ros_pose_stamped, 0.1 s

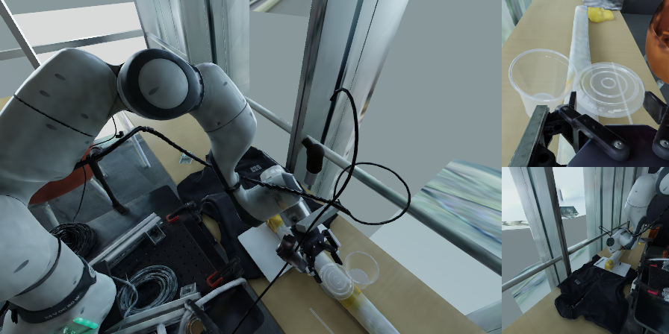R 554 -297 121, -3 -88 -48, -100 0 6, 85. Camera 210 -383 804, 43 58 -69, 81 -59 0
pose: {position: {x: 0.5541, y: -0.2973, z: 0.1213}, orientation: {x: 0.618, y: -0.599, z: 0.340, w: 0.379}}
gripper: {position: 0.0855}

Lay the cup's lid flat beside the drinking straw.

pose: {position: {x: 0.5224, y: -0.2857, z: 0.1157}, orientation: {x: 0.616, y: -0.610, z: 0.351, w: 0.353}}
gripper: {position: 0.0744}
